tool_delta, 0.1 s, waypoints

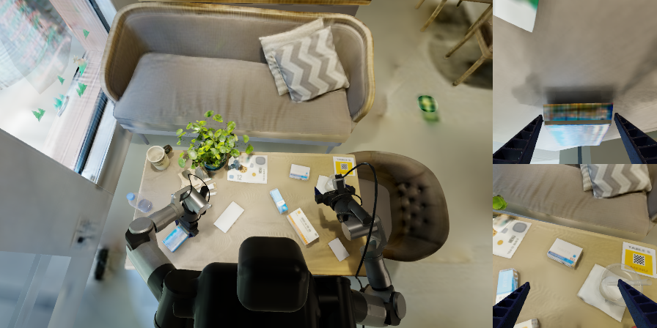R 361 1113 357, -19 60 78, 97 -2 25, 103. L -307 1332 193, -29 91 -31, 74 0 -68, 86. Camera 1355, 0 92 38, 100 0 0

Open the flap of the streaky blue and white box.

L497497501500500500490
